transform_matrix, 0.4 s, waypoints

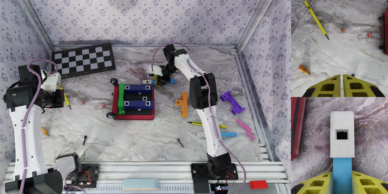R 476 -63 15, -3 51 -86, 100 8 2, 19. L 226 338 257, 47 0 -88, 2 -100 1, 0. Camera -170 -2 953, 50 0 -86, 0 -100 0
right matrix: -0.081 0.996 -0.028 0.476 0.855 0.083 0.512 -0.063 0.513 0.018 -0.858 0.015; gripper: 0.019
left matrix: 0.884 0.018 0.467 0.226 0.019 -1.000 0.004 0.338 0.467 0.005 -0.884 0.257; gripper: 0.000

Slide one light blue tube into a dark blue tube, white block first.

right matrix: -0.076 0.996 -0.035 0.473 0.855 0.083 0.512 -0.064 0.514 0.009 -0.858 0.017; gripper: 0.006
left matrix: 0.885 0.018 0.466 0.226 0.019 -1.000 0.003 0.338 0.466 0.006 -0.885 0.257
